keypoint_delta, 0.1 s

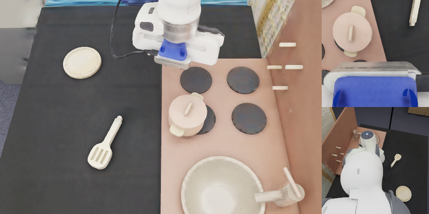R 21 551 414, -4 99 -9, -96 -1 28, 36. Camera 758, -2 89 46, 100 2 0

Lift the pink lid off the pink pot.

R526515473489498489501498495
